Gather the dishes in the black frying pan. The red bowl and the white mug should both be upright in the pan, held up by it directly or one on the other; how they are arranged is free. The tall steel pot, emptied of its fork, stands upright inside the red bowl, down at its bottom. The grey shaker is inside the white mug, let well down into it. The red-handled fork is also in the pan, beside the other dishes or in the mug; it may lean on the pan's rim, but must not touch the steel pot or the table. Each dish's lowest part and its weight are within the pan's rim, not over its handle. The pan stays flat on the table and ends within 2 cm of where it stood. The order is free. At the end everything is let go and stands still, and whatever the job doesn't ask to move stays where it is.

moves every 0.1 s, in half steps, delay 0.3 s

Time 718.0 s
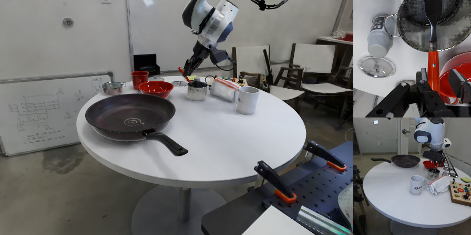C528 R513575501458587526445499417036e564465384

R491520513502506498500
R491518511502506498500
R495512512502506498500
R497508512502506498500
R497504510502508498500
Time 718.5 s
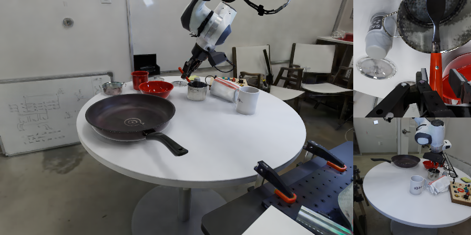C528 R511578502458587526445499417036e563468385

R499502510502508498500
R499502508502506498500
R500502506
R498502504
hold
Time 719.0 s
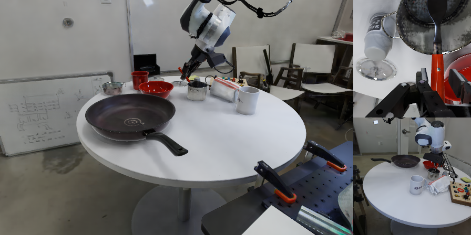C528 R511579503458587527444499417036e563470386

hold
hold
hold
hold
hold
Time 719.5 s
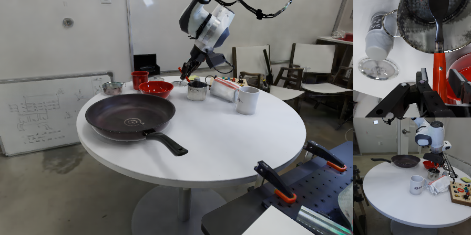C528 R511579504459587528442499418036e563470386

hold
R502500498500500500464
R502500498500500500464
R502500500500500500466
R502500498500500500477
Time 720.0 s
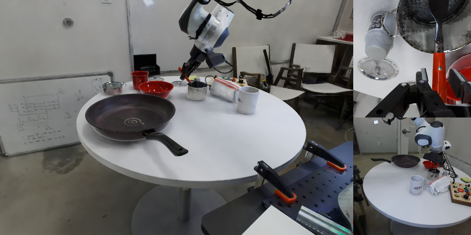C528 R510579504459587528442500418035e563470386

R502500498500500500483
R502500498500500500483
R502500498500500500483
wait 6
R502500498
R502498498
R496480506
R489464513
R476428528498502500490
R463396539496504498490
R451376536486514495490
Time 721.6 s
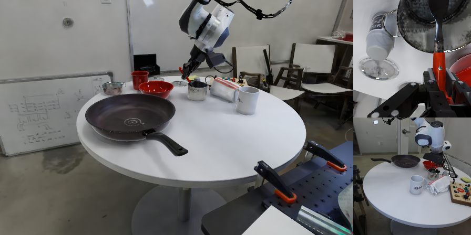C528 R511579504459587529442500418017e563470386

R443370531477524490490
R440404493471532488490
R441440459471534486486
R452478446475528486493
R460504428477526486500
